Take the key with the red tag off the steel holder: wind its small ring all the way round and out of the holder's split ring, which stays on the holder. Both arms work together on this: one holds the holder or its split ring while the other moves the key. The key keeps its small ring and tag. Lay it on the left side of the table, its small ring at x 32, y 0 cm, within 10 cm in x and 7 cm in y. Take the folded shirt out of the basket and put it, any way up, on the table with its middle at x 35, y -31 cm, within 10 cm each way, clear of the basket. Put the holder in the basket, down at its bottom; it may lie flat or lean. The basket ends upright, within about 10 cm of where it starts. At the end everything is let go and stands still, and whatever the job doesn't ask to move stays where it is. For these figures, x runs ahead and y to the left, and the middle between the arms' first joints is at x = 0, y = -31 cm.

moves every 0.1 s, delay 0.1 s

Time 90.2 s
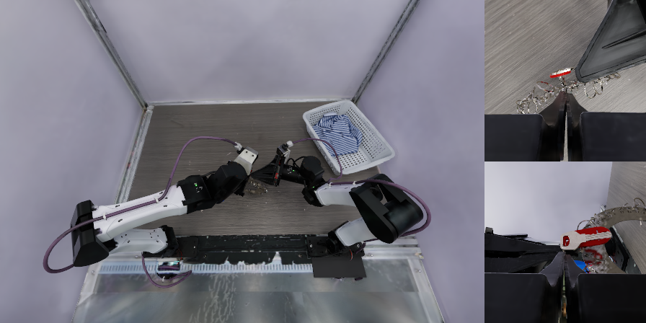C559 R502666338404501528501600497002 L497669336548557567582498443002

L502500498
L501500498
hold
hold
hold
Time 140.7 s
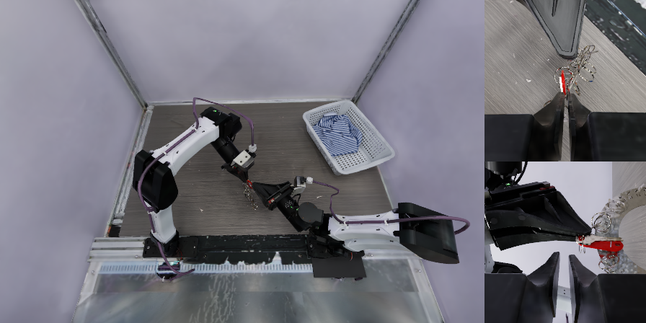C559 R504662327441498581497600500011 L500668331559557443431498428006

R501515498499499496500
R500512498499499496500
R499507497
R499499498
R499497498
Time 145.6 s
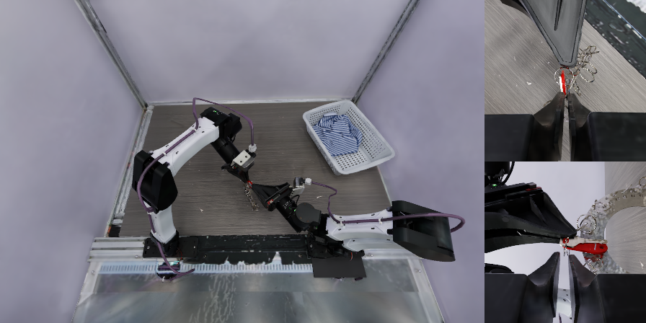C559 R504666327441500580500600499011 L500668330560556442431499428006

R502505500 L498502501
R502505500 L498502502
R501505501 L498502502
R501503501 L498502501
R501502501 L499501501
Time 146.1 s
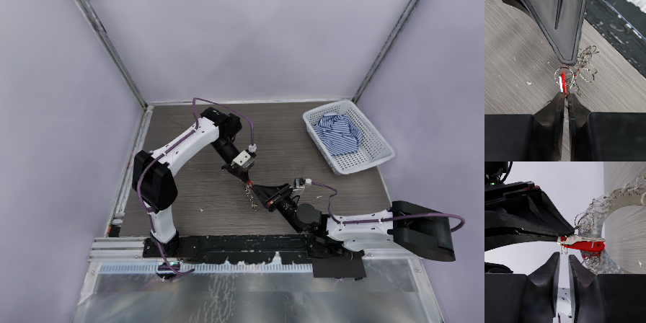C559 R504666326440501580500600499011 L500668330560556442431499428006

R500502501 L499501501
R500502501
hold
hold
hold
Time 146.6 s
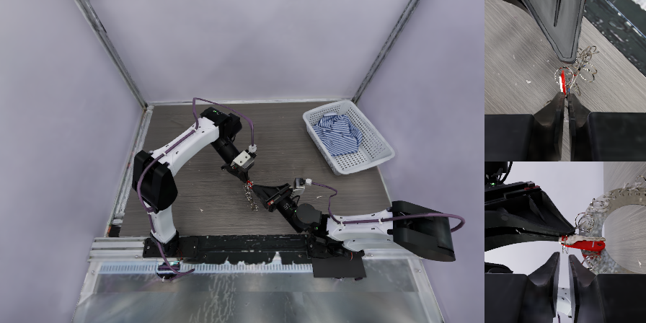C559 R504666326440501580500600499011 L500668330559557442431499428006

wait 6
R500499501
R499499502
R499500502
R499500502
R499498502
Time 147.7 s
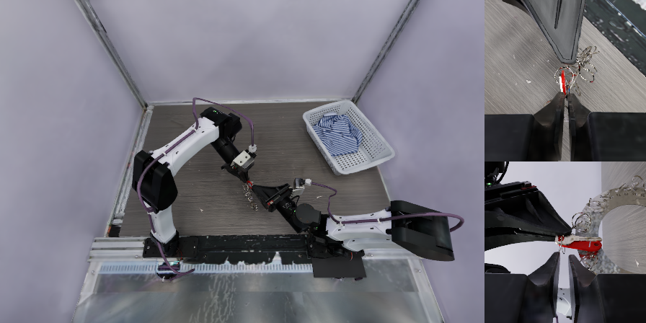C559 R504667326440502580501600499011 L500668330559557443431499428006

R500497501
R500496501
R500496501
R499496500
R499497500
R499496500
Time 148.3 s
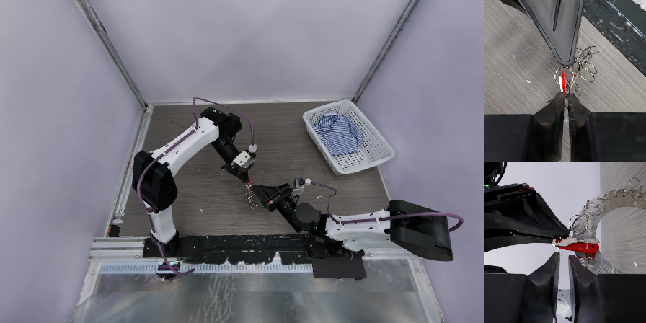C559 R504668327441502580502600499011 L500668330559557442431499428006

R499497500
R499497500
R500497500
R500497500
R500497500
R499498500
hold
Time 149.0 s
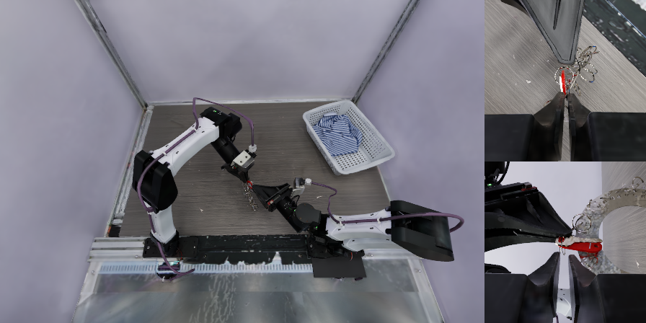C559 R504667327440501580501600499011 L500668330559557442431498428006

hold
R499498501500500500509
R499497500500500500509
R499497501500500500507
R499497501
hold
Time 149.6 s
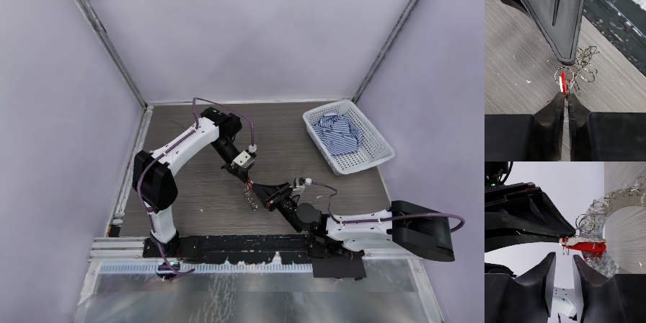C559 R504666327440500580500600499019 L500668330559557442431498428006

hold
R499502501
R498503502
R497503503
R497503503
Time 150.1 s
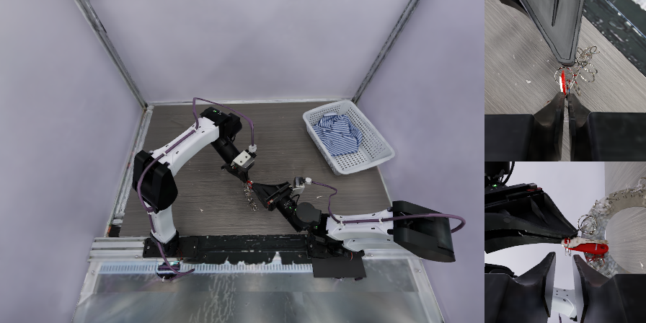C559 R504665327441500580500600499019 L500668330559557442431498428006

R497504502
R498503501
R498502500
R499502500
R499502500
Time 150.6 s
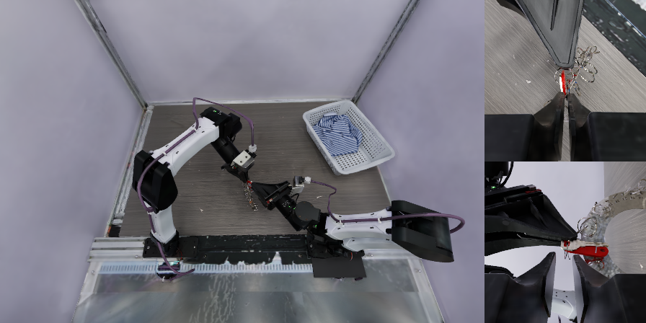C559 R503666328441501580500600499019 L500668330559557442431498428006

hold
hold
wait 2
R500500500500500500492
R500500500500500500492
R500500501500500500493
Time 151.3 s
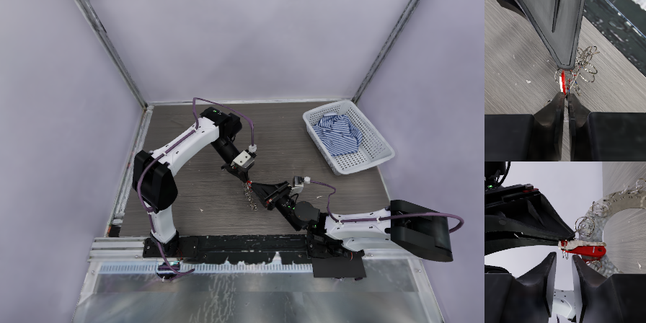C559 R503666328440502580501600499015 L500668330559557442431498428006

hold
hold
hold
hold
hold
R499500500500500500489
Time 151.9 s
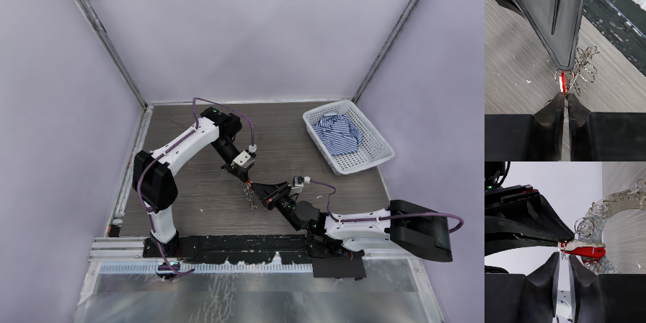C559 R503666328440502580501600499011 L500668330559557442431498428006

R500500500500500500489
R500499500500500501494
R500499500500500501495
R500499500500500501495
hold
hold
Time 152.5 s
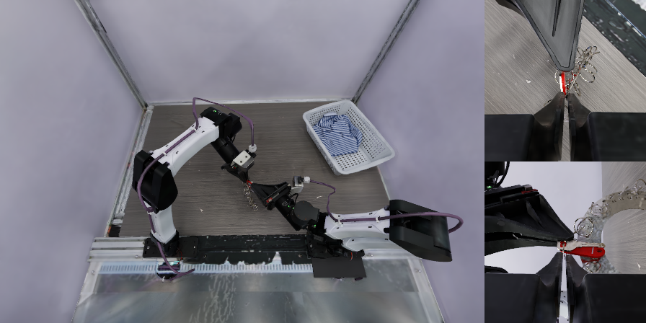C559 R503667328440502580501600499005 L500668330559557442431498428006

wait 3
R500499500500492500496
R500499501500484500496
R500500500500477500496
R499500496500473500496 L501501497
R498501492500470500496 L499501493
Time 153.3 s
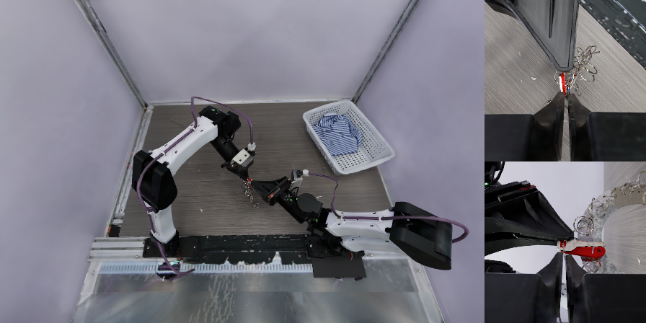C559 R503666331431502572501600498005 L500668332561557445432501427006

R497501491500469500496 L499501492497501502495
R496501491500468500496 L498501492497501502495
R495500492500469500496 L496501493497500502495
R495499491501469500496 L496500493498500502495
R496498491501469500496 L497499493497500502495
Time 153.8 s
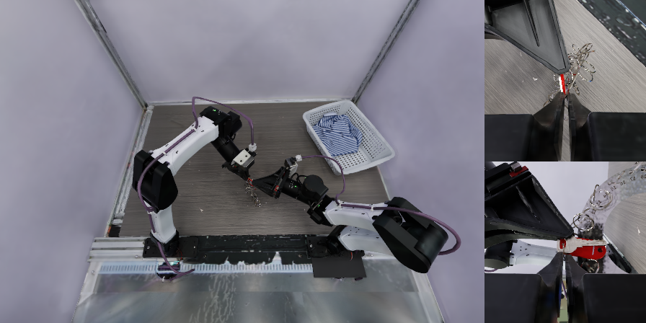C559 R503667331411503545501600496004 L500668332560558444431501427006

R496497491502469501496 L498498494
R497495491502469501497 L499497494
R497494492503469502497 L499496494
R498494492503469502497 L500496495
R499494493504477502497 L501496496
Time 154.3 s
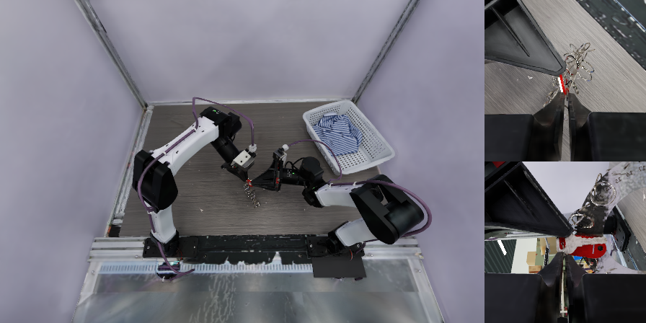C559 R501668331401503511502600493004 L499669331559558444431499427006

R500494494505486502497 L501496497
R501494495505494502497 L502497498
R501494497505497502497 L502497499
R500494499505499502497 L501497501
R500494500505499502497 L501498502
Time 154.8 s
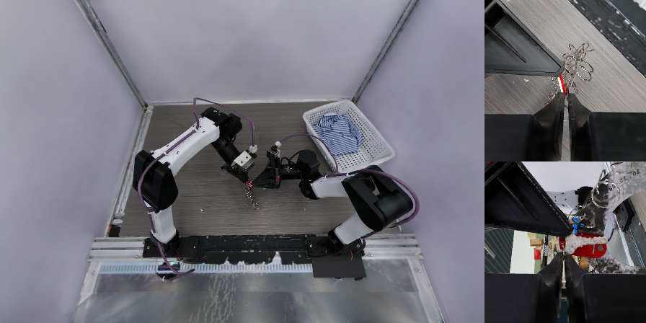C559 R501667329400502496502600493004 L499668330558558442431497428006

R499495500504500501497 L501498502
R499495501504500501497 L501498503
R499495501504500501497 L501499503
R499496501504501501497 L501499503
R499497501503501501497 L501500504
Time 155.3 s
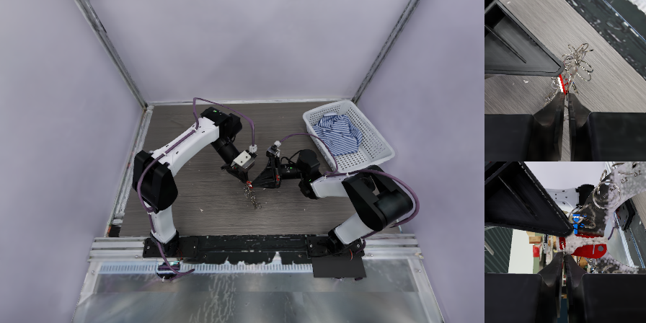C559 R501667329400501495502600495004 L499668330558557442431497428006

R500497501 L501501504
R500497501 L501501504
R500498501 L501501504
R500498501 L501501504
R500498501 L501501504
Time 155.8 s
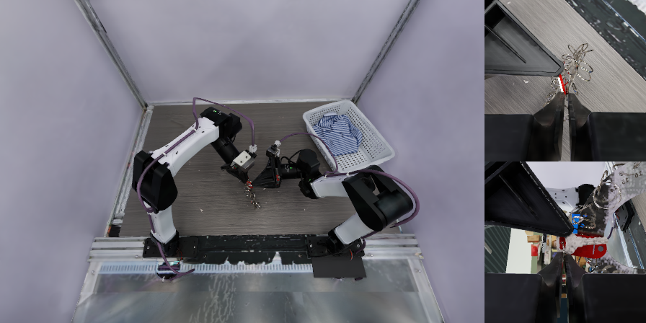C559 R501667329400501494502600496004 L499668330558557442431497428006

R500498501 L501501503
R500498501 L501501503
L501501503
L501501504
L501502503
L501502503
L501502503
L501502503
L501502503
R499499501500496500497 L501501503
R499499501500490500497 L501501503
R498499501500486500497 L500500503
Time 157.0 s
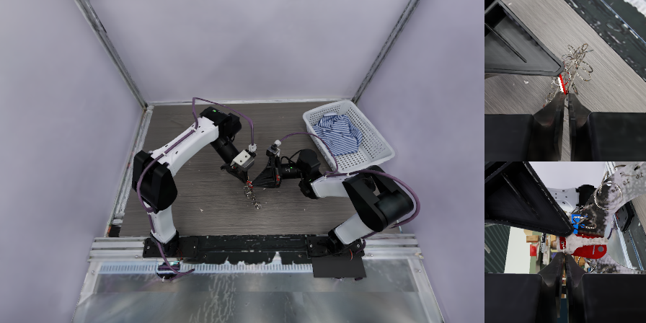C559 R501666329400501494501600497004 L499667330559556442432497427006

R498500500499481500497 L500501503
R498502499498480499497 L500503502
R499503498497479499497 L501504501
R500503497497484498497 L502504500
R500504497497489498497 L502504499
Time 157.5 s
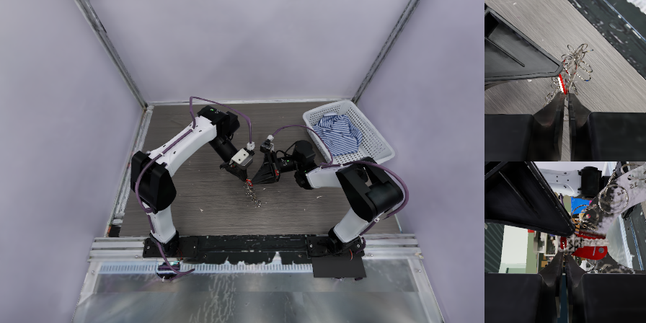C559 R501665330403500477500600500004 L499666331561556444433499426006

R500504497496494498497 L502504499
R500504497496495498497 L501505499
R500504497495495498497 L501505499
R500504497496495498497 L501505499
R500505498496496498497 L501505499
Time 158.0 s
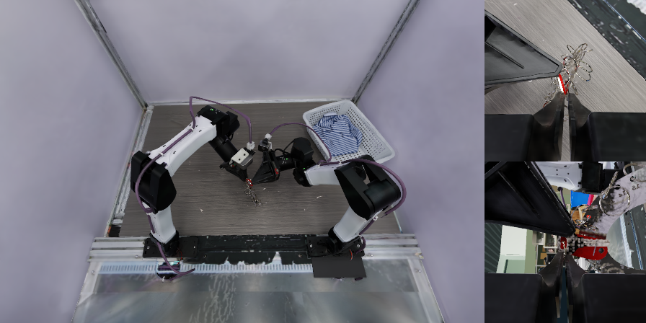C559 R501665330404500473500600501004 L499666331561556444433499426006

R500504498496497498497 L501505499
R500504498496498498497 L501505499
R500504498496499498497 L501505499
R500504498497499499497 L501505500
R500504498497500499497 L501505499
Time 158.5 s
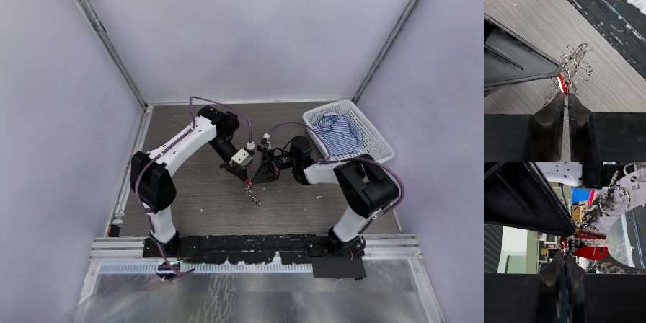C559 R501665330404500470500600500004 L499666331561556443433499426006

R500504499497500499497 L501505500
R500503499 L501504500
R500502499 L501503501
L500502501
hold
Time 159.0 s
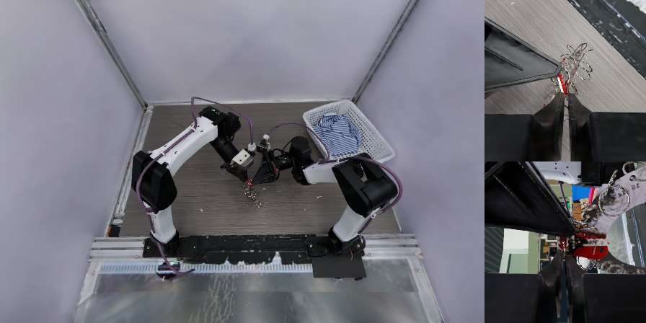C559 R501666330405500469501600499004 L499667330560556443432498427006

hold
hold
hold
L500502501
L500502501
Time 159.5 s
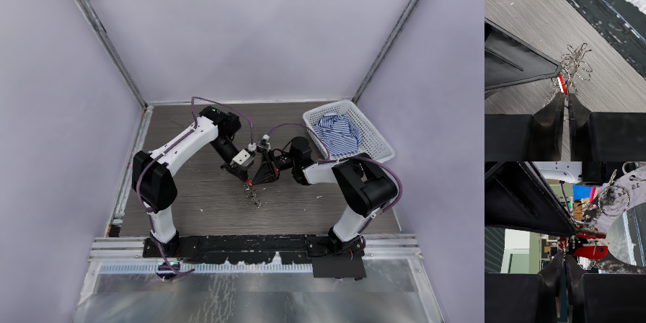C559 R501666330405500469501600498004 L499667330559556443432498427006

L500502502
L500501502
L500501502
hold
hold
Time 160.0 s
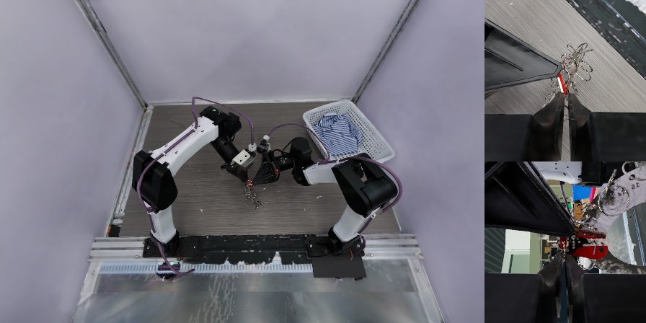C559 R501666330405500469501600497004 L499667330559556442431498427006

R500500501500501500514
R500500501500500500514
R503500502500500500512
R507500502 L501496500
R509500502500508500500 L501495500
R510500502500517500500 L501495500
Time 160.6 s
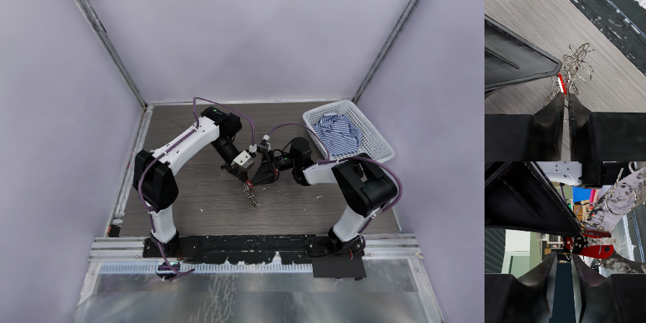C559 R501666330404500471501600497017 L499668330558558442431497428006

R510500501500524500500 L501495500
R508498502501527500500 L500495499
R506497505502529500500 L498495497
R505499506501530500500 L498495497
R505500506501530500500 L498495497
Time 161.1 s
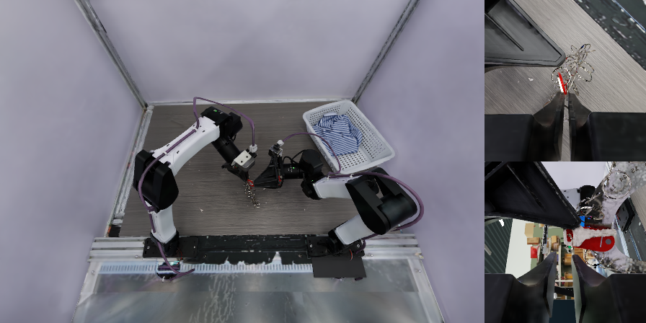C559 R503665329400501500501600497017 L500668331558558443431499428006

R504502505500530500500 L498496497
R505503507499531499500 L498496497
R505504507499531499500 L498496497
R507507508498532498500 L498496498
R508511510497533497500 L498497499
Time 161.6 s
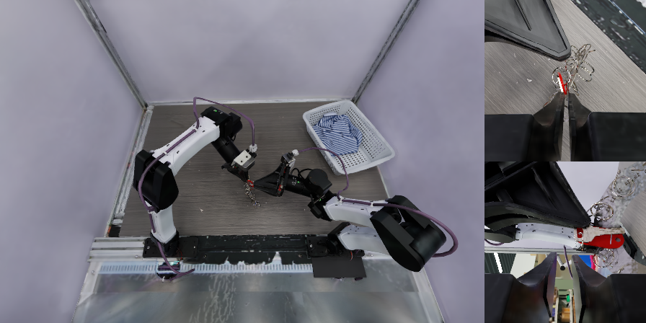C559 R504663327406498534498600501017 L500668331558557443431498428006

R508514512496525496500 L499497500
R508515514496518496500 L499498500
R507517515496511495500 L499498501
R505517509496505495500 L499498501
R503516503497501496500
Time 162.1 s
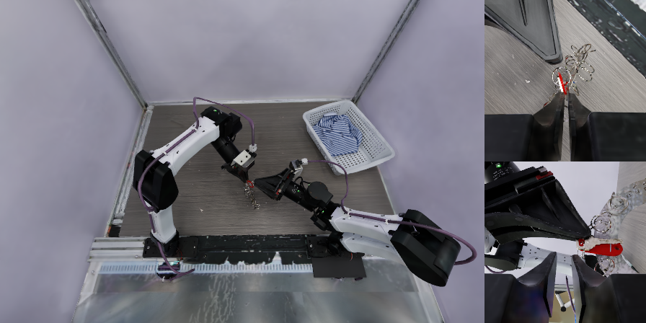C559 R505662330417497556497600501017 L500668330558557442431498428006

R502514500497499496500
R501513498498498497500
R500508499499498498500
R500504498
R499499497
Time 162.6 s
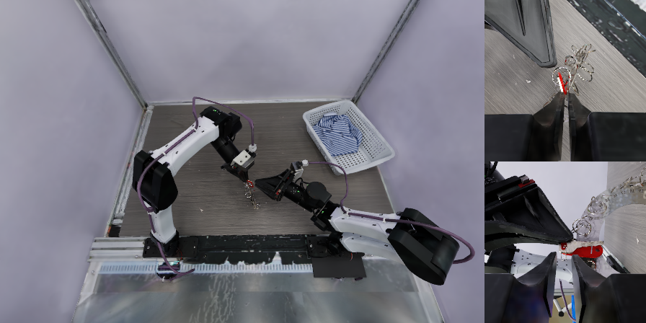C559 R506666331419502558501600497017 L500667330559557442431498428006

R499496497
R499495498
R500495499
R500496500
R500496500
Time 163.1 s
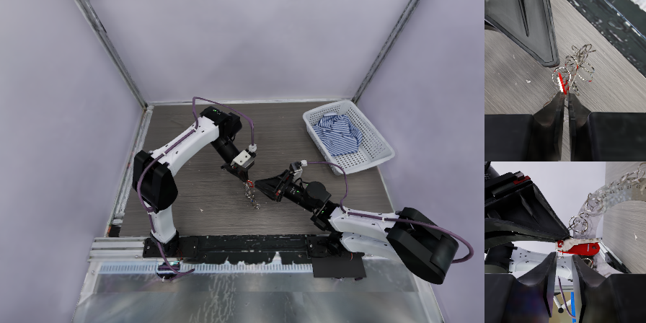C559 R506667330417503556501600497017 L500667330559557442431498428006

R500496500
R500497500
R500498500
hold
hold
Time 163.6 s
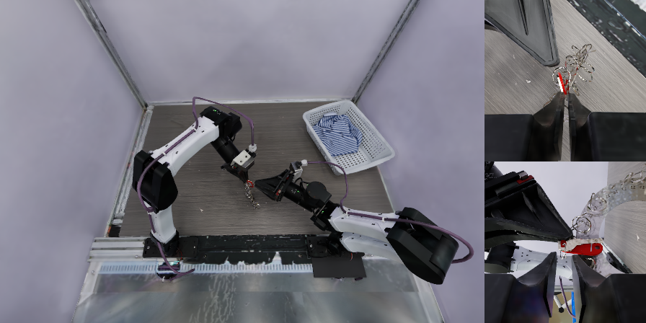C559 R506666330417502556500600498017 L500667330559557442431498428006

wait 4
R500499501 L500501500502500497495
R499499503500499499500 L500501500504500494495
R499499504500498499500 L501501500506500492495
R498500505500497499500 L501502501507500490495
R496500505500496499500 L502503502508501489495
R495501504500495499500 L503504503508501489495
R494497503501495500500 L504505504506501491495
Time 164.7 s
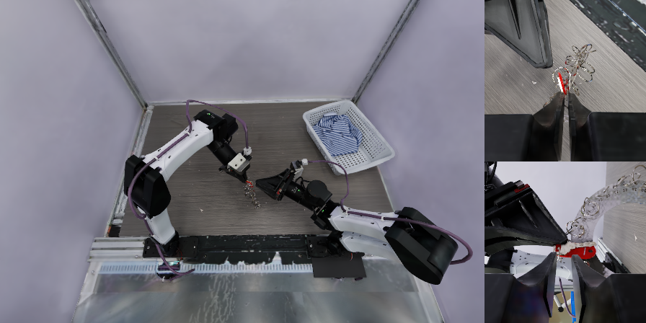C559 R506667331417503555501600497017 L499666329563556446432507427006

R495492503502496502500 L504504504505501494495
R495490502502497502500 L504504504503501495495
R495490503502498502500 L503504503502501497495
R495491503 L502505501
R496493503 L501505501
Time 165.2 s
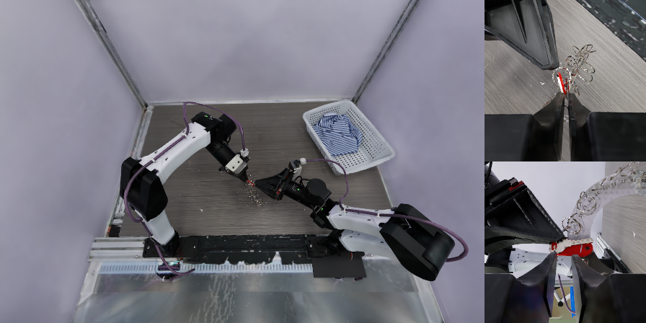C559 R506667331415503553501600497017 L499666330566555448432514428006

R498498502 L501504501
L501502501
hold
hold
hold
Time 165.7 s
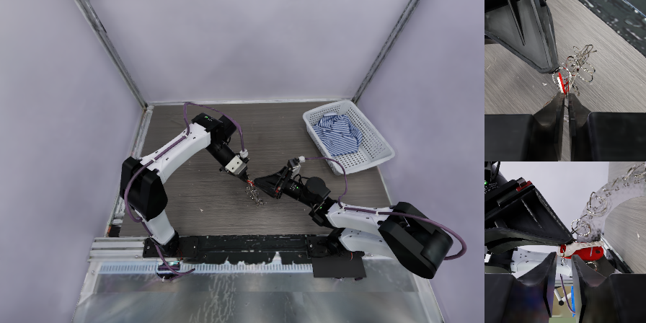C559 R505666331415502552501600498017 L500667330566554448432516429006

hold
hold
R500499501500500500491
R500499501500500500491
R500499501500500500494
hold
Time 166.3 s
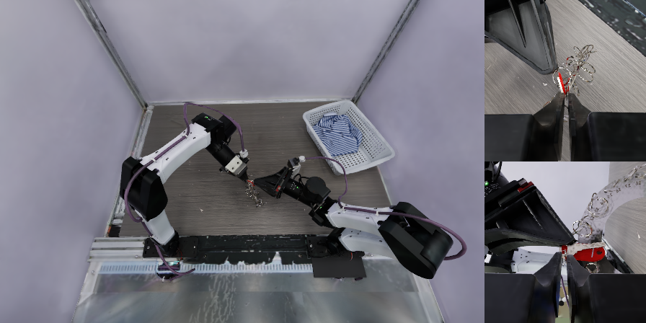C559 R505666332415501552500600498007 L500667330566554448432516429006

hold
R499500501
R498500501
R497500502
R498500501
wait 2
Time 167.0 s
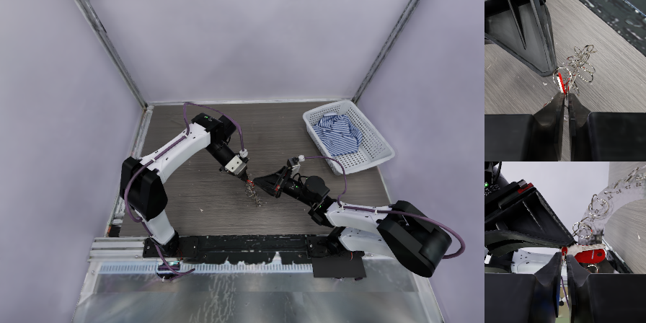C559 R504666332415502552501600498007 L500667331567554448432516429006

hold
R499500500
R498500500
hold
R498500500
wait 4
R499500500500500500493
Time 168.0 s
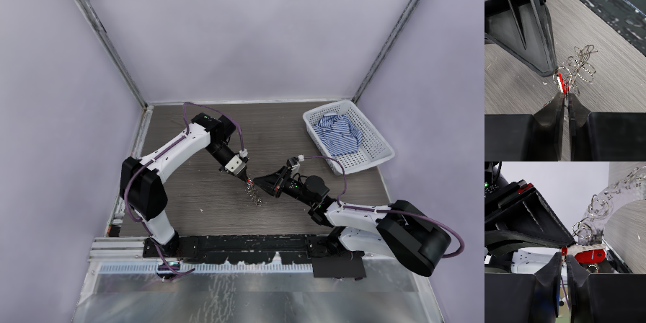C559 R504666332415502552501600498007 L500667331567554448432516428006

R499500500500501500493
hold
hold
hold
hold
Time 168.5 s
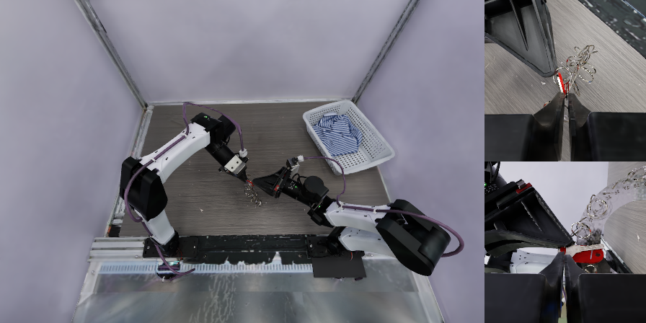C559 R504666332415502552501600497002 L499667330566554448432515428006

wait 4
R500499501500494500498
R500499501500488500498 L501500501501502499495
R499499501500482500498 L501500501501504499495
R497499499500477501498 L501500500500505500495
R497498497501475501498 L501499499499505500495
R496498495501474501498 L501499497497506501495
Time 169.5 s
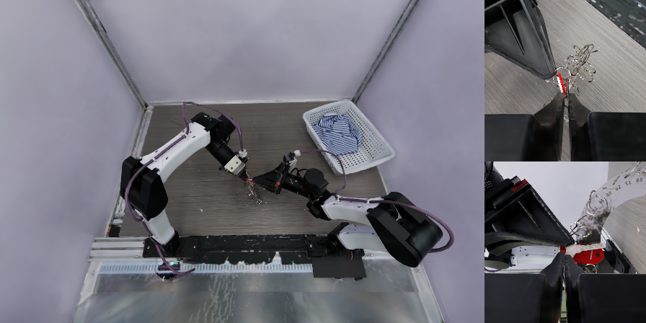C559 R503667334409503541501600496002 L499668332566555449431518430006

R496496492501473501498 L501498495496506500495
R496496492502474501498 L501498494496506500495
R498495492502480501498 L502498494497505499495
R499496493503487502498 L502498495497504499495
R501496495503493502498 L503499496497503499495
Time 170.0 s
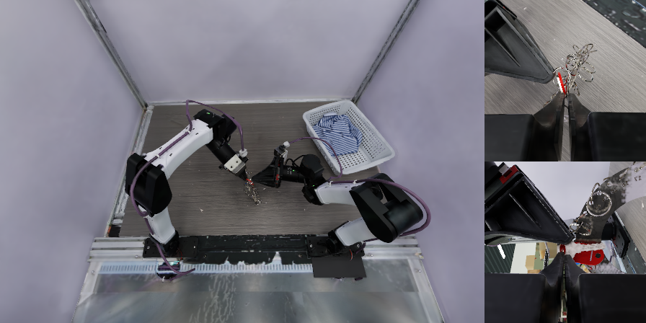C559 R502667334401503517502600495002 L499668332563556446428516433006

R501497497502495501498 L503500496497502499495
R502497497502496501498 L503500497497502499495
R502496497502497501498 L503499497
R501497498502497501498 L503499498
R500497498 L502500499
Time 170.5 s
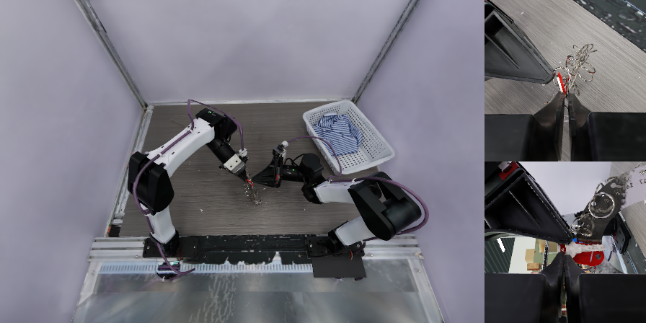C559 R502667333401502513502600496002 L499667331562554443426515434006

R500497500
R500497500
R500498501
R500498501
R500498501
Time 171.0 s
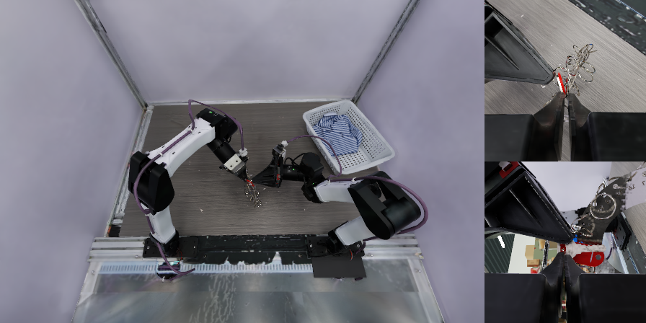C559 R502666333401502511501600496002 L499667331562554443426515434006

R499498501501496500498 L501501501500500502495
R499499502501492500498 L500501501498500504495
R498499502500487500498 L500500501497500506495
R497501500500485500498 L500502500496500508495
R496501498499484500498 L499502498496500509495
R496501498499485500498 L499502498496500509495
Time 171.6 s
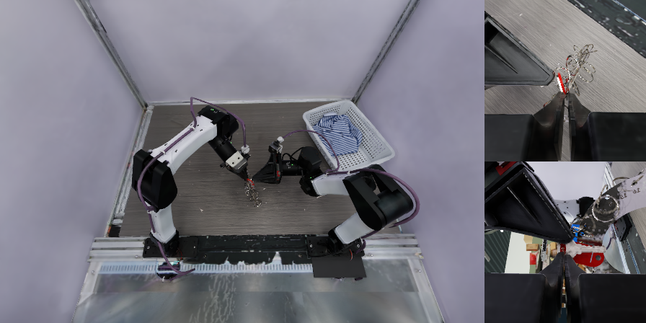C559 R502666334400501498501600498002 L500667331560554441426511434006

R497501497499489500498 L499503497498500507495
R498501498499494499498 L500503498499501505495
R498501498 L500503498499501504495
R498501500 L499503499500501503495
R498502501497501499498 L499504501500501503495
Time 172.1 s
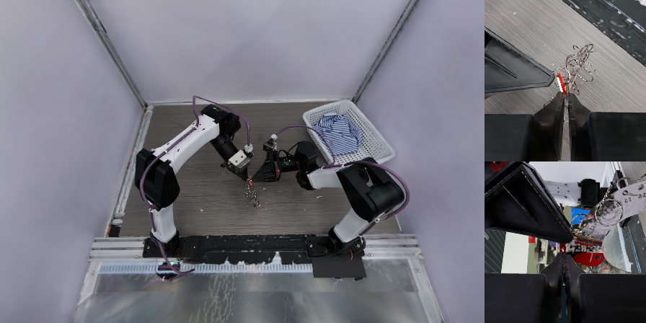C559 R502665333401500486500600500002 L500666331558555440426505433006

R498502501497502499498 L499504501500501503495
R498502501497502498498 L499504501
R498502502497502498498 L499504501
R497502498496497498498 L499505498
R496502495496493498498 L499504496
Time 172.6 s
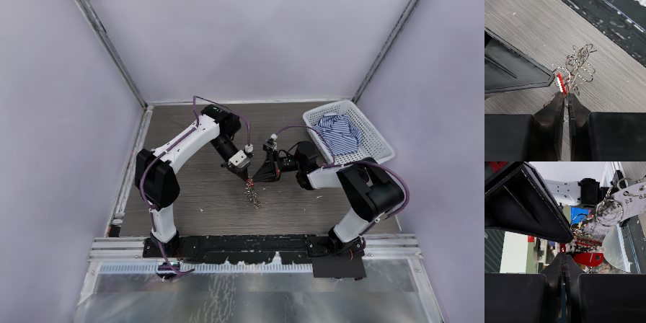C559 R502665333401500485500600500002 L500666330558555440426505433006

R495502492496489498498 L499504493
R495502490496487498498 L499505491
R495502491496490498498 L498505492
R494502489496489498498 L498505490
R493501490495489497498 L498504490502501501495
